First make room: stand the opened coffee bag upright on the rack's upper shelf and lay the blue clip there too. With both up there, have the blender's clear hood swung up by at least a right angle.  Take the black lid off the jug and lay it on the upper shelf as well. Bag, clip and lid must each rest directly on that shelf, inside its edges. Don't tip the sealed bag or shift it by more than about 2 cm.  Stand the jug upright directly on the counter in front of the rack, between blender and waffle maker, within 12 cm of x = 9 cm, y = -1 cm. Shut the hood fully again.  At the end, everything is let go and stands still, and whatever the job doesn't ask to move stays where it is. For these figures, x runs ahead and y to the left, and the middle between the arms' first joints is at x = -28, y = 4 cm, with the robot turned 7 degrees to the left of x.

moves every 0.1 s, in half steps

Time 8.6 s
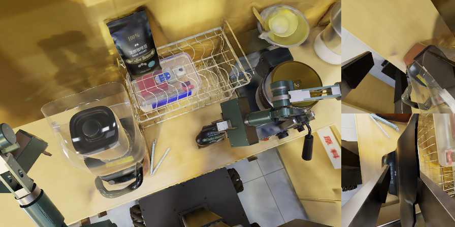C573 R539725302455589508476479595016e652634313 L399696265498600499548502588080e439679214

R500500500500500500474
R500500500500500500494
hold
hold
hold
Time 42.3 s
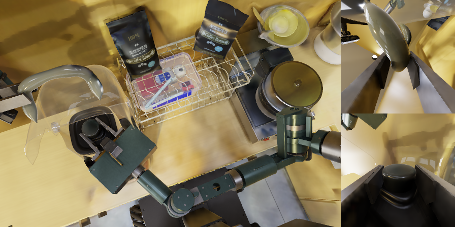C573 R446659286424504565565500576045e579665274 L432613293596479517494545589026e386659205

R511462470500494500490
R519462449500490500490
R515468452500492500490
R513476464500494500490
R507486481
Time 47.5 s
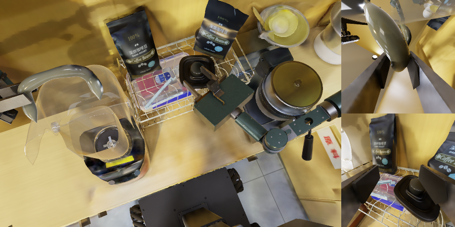C573 R515674330435519574575500566062e631631318 L432613293596479517494545589026e386659205

R486462457492488493480e486448514
R488470470495490496480e487452512
R492482486499496497494
R499494497
hold
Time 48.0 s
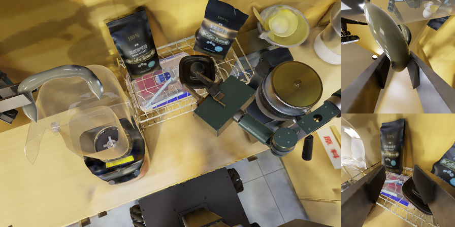C573 R512668323431525569571500571042e628623320 L432613293596479517494545589026e386659205

hold
hold
R483502487498496499500e489504500
R438502447498486495500e455514496
R390498395495474492500e411524488
R356488347493464491500e379530475
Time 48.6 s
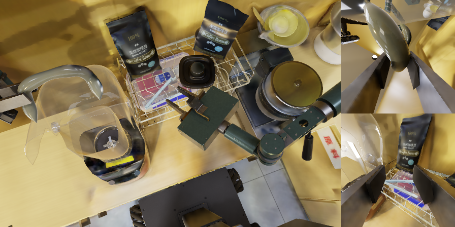C573 R496668307424530557560498580042e615626318 L432613293596479517494545589026e386659205

R346474311492460493500e363534460
R355460293491458497500e364530447
R379450295491458497500e378522442
R414450330492466499500e407514446
R452464395495480502500e443508464
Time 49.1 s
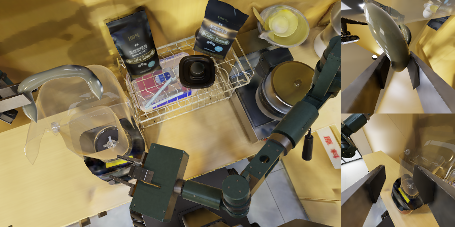C573 R464657259410536525528503596042e586632306 L432613293596479517494545589026e386659205

R483486460498492499500e478502485
R496498492
hold
hold
hold
R487498506502502501500e496506494
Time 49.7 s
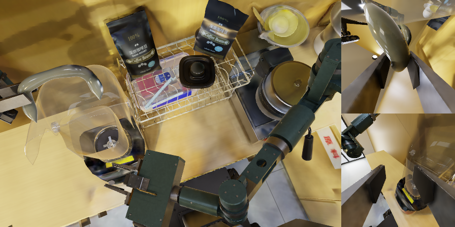C573 R462657256410537524527503596042e582633303 L432613293596479517494545589026e386659205

R455498518503504499500e480514480
R423500529502506494500e464522463
R409502539501508492500e456526452
R413508538497508490500e455526449
R431514530497508490500e462520454
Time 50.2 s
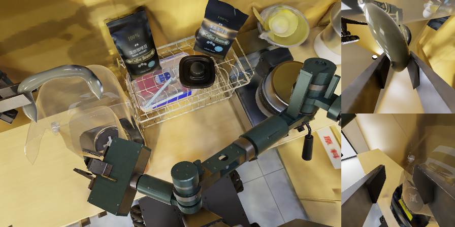C573 R442658266415543530533500594042e574638294 L432613293596479517494545589026e386659205

R458512516498504495500e475512469
R483504505e492504488
hold
hold
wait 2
R497506509
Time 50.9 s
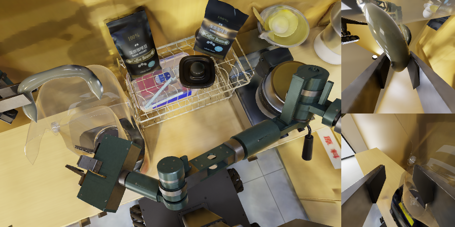C573 R438659267415544530533500594042e571640291 L432613293596479517494545589026e386659205

R490510520
R490516522
R492518521
R498512512
R500516504
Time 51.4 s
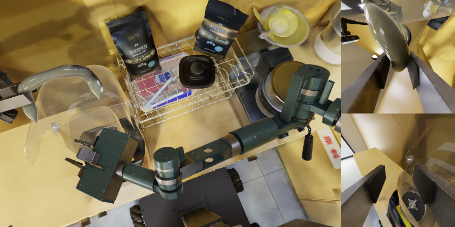C573 R436663271415544530534500594042e572640291 L432613293596479517494545589026e386659205

R499524504
R499516502
R499516502
R499524502e504522489
R499516502501500498460e503518491
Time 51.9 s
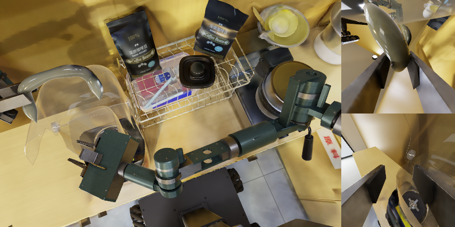C573 R436668272415544530533500594031e573643290 L432613293596479517494545589026e386659205

R500504500498500499460
R499500502500502500481
R500500500500502500486
R501498498500500500486
R500500500500500500486
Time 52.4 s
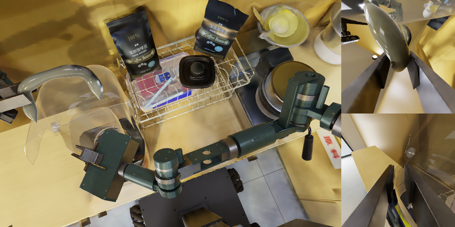C573 R436669272416545531534500594015e573644290 L432613293596479517494545589026e386659205

R500486500
R500472500
R502464494
R502462488502498501490
R511458466502494501490
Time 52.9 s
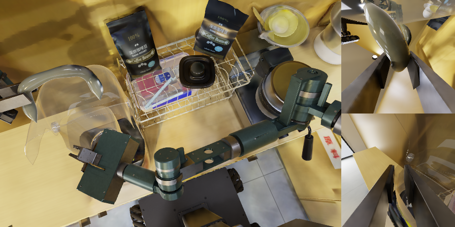C573 R437663271416545530535501594014e572642290 L432613293596479517494545589026e386659205

R520456446502492501490
R520454439502492501490
R520454439503492499490
R515464452502494501490
R511474466502494501490
